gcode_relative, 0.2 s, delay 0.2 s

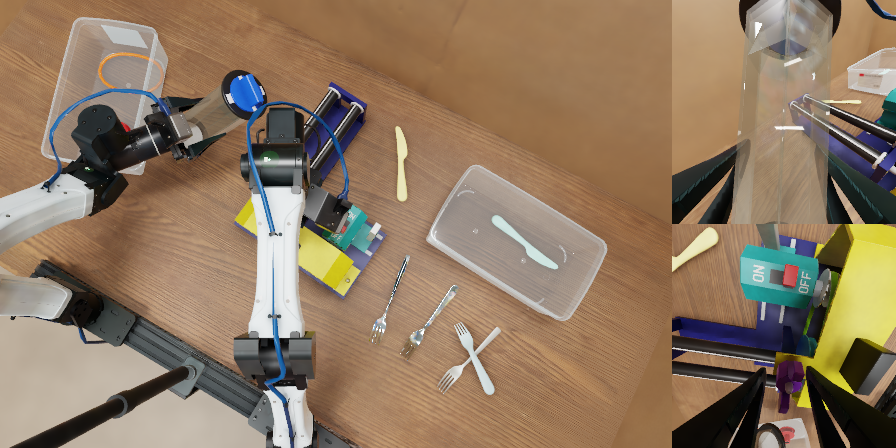R 382 -39 163, 1 -1 -100, -100 -9 -1, 43. L 438 173 190, 82 -54 -20, -58 -76 -29, 65. Camera 271 -180 959, 14 8 -99, 49 -87 0

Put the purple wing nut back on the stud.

T1 G91 G1 X1.1 Y0.1 Z0.0 A-0.1 B-0.1 C0.0 S67.4
T2 G91 G1 X0.0 Y0.0 Z0.0 A0.0 B0.0 C0.0 S24.2
